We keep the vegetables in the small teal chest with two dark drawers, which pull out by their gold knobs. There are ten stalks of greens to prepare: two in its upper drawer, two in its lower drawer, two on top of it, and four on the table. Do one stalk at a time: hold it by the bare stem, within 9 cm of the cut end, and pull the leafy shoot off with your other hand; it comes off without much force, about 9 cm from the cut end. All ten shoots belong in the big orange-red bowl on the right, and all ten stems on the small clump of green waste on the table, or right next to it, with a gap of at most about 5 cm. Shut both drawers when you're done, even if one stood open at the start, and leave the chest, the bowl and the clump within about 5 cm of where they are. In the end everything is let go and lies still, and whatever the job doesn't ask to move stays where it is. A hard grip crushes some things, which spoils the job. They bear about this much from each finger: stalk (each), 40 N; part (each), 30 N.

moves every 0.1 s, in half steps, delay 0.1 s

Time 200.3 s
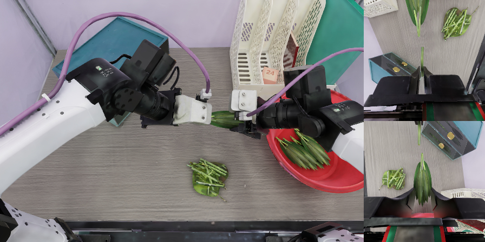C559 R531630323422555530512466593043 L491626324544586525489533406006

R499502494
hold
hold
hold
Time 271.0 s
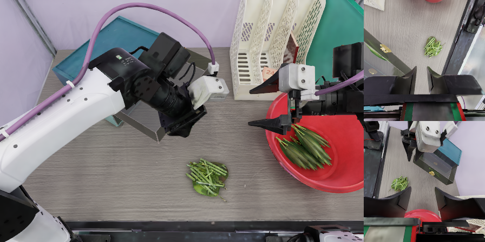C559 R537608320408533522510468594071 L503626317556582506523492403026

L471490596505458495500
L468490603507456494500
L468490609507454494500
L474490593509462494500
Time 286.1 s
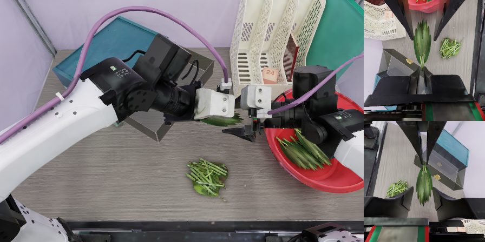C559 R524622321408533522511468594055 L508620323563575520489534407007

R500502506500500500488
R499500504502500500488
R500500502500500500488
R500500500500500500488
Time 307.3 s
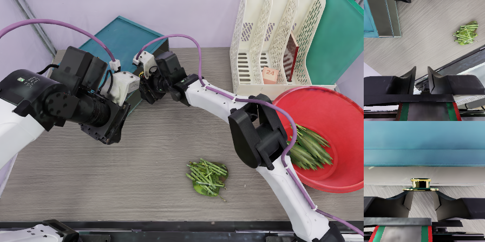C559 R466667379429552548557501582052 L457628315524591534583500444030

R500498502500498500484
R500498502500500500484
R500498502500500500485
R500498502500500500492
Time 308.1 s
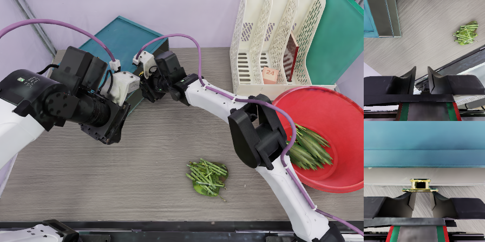C559 R466667379429552548557501582039 L457628315524591534583500444030

R568498450
R561498454
R564498451
R568498450
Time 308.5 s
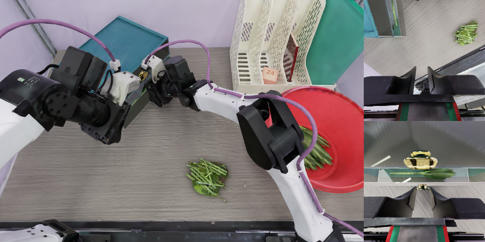C559 R473667374430552549557501582039 L457628315524591534583500444030

R568498450
R571496447
R573496447
R578496441
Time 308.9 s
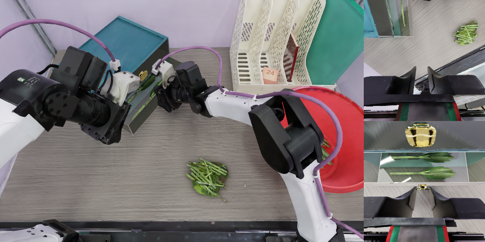C559 R481667368430552549557501582039 L457628315524591534583500444030

R578496443
R569496447
R564494453
R547494464
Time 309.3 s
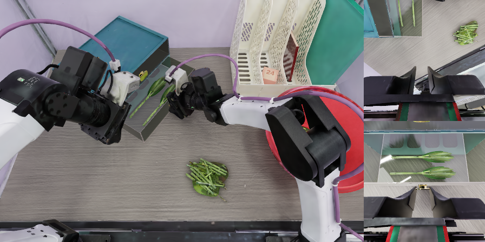C559 R492667361430552549557501582039 L457628315524591534583500444030

R543494466
R542494469
R538494470
R538494472
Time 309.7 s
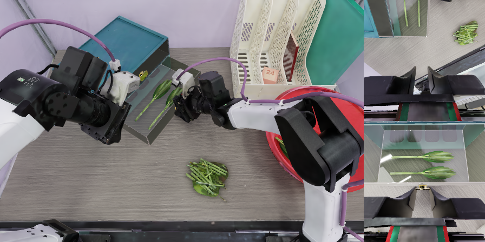C559 R496667358430552548557501582039 L457628315524591534583500444030

R534494473
R534492473
R531492476
R529492476
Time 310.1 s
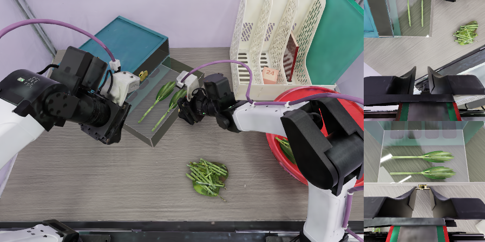C559 R499667357430553548557501582039 L457628315524591534583500444030

R529492476
R533492475
R528492479
R522492482
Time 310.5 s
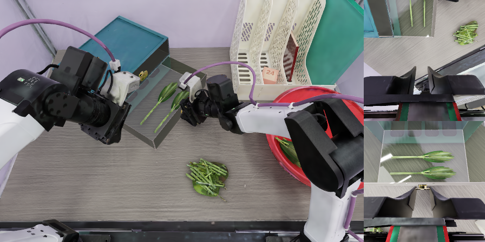C559 R501667355430553548557501582039 L457628315524591534583500444030

R519492485
R519492485
R519492485
R515492486
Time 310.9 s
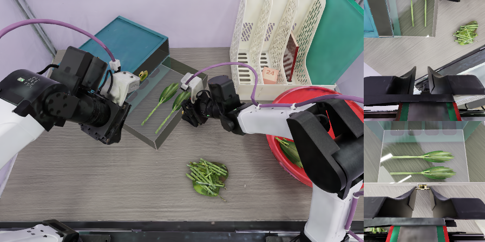C559 R502667354430553548557501582039 L457628315524591534583500444030

R506492492
R500492498
R496492501
R496492501
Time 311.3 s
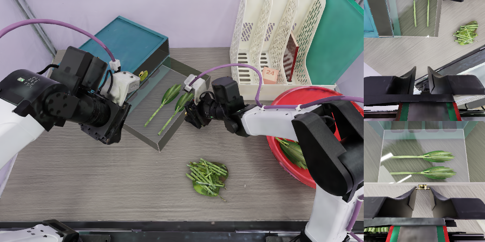C559 R504667353430553548557502582039 L457628315524591534583500444030

R496492501
R496492501
R496494501
R496492501
R496494501
R496494501
R496494501
R496494501502498501522 L517514518
R496494501502498501522 L536528538498500499500
R496494501502500501518 L553542557
R501504504 L565550568497498497500
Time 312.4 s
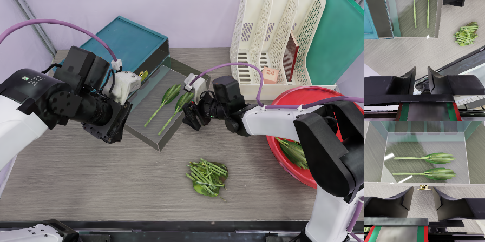C559 R503665352428552546555502583059 L459630317523592533583499444030

R503512505 L569544571500498494500
R509506502499504496512 L570536573504498491500
R514500497499504496512 L570534575506498490500
R516498496499504496509 L561526563506498490500
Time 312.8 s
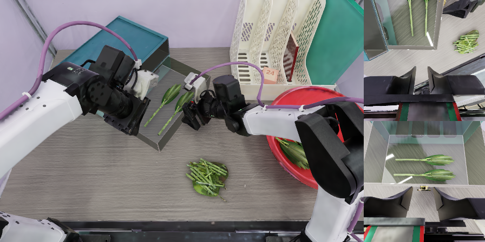C559 R503664353427551547555502584071 L468640327523593530583497444030

R529478484 L558532560504498493500
R543462475 L560534557504498491500
R557452463500500494500 L556534552502498491500
R563448455502494491500 L551536545502500493500
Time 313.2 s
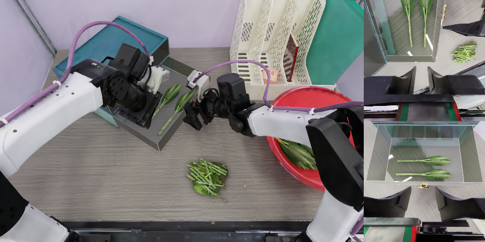C559 R506659351428549549556501583071 L474645333524592530583496445030

R561456446501488489500 L544532536500500494500
R561468437499482486500 L541526531502500493500
R559476432498480484500 L538526528502500491500
R561480429498478482500 L535528524502500491500
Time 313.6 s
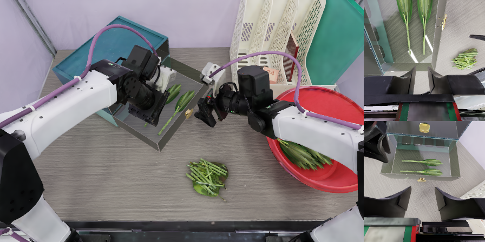C559 R514645347426546550553493584071 L478650338525592530584495445030

R543502442494482485500 L529522517500500494500
R543502442494482485500 L526524514
R544502437492480484500 L523528509
R554494429494478483500 L523530509
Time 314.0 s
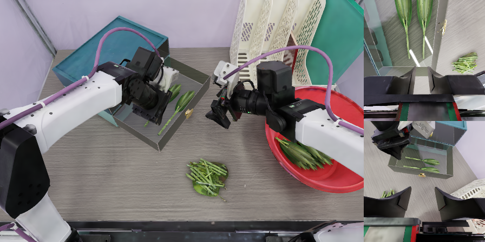C559 R522637340425547546546486588071 L480653340526591531584495446030

R560478425498478484500 L520534507499502494500
R558472426500476485500 L517538502497502495500
R556474426498474484500 L514542497495502495500
R535494444493478487500 L511538495495502497500
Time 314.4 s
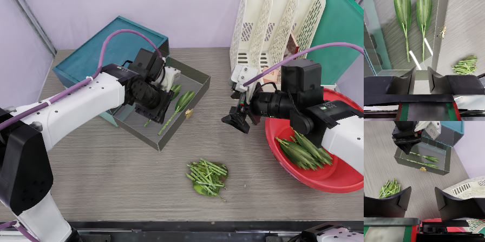C559 R530629333424548544539479590071 L481655342527591532584494446030

R534486446493478487500 L509538496495500497500
R535474444495478489500 L509536496
R545460439499476490500 L507538494493500498500
R547448434502476491500 L507534494493500498500
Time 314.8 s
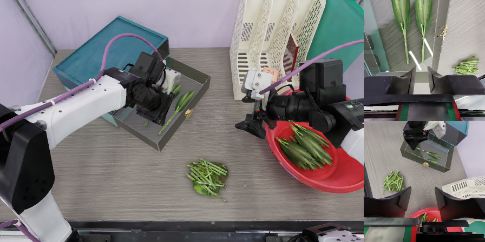C559 R537625327424551539531475592071 L482658342528590533584494446030

R541454434500474492500 L507530494493500498500
R532470438496476493500 L504526493
R525482442492478494500 L504524493
R517490446490480494500 L504522493
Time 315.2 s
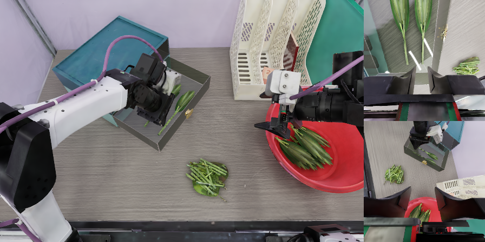C559 R545615321423552537521466592071 L482659342528590532584493446030

R514488451489482497500 L504522493
R510488458489486499500 L502520493
R507490463490488501500 L500514494
R504494466490488501500 L501506498
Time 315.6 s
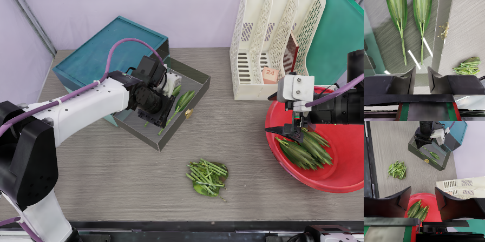C559 R548613317423554534516464592071 L482661341529591530584492446030

R505494470490490502500
R505490472490490502500
R505490472490492502500
R500494475488492503500
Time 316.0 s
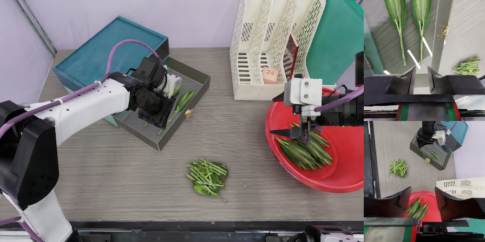C559 R550610315423555533512462592071 L482662341529591530584491446030

R497500478487492505500
R493502481487494505500
R494504485487496505500
R493502487487496505500
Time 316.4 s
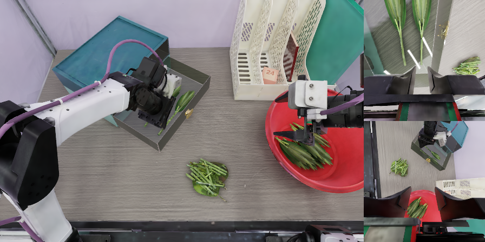C559 R550610314423555532511462592071 L482662341529591530584491446030

R493502487487496505500
R493504489487498505500
R496506491489498505500
R499506494492500502500
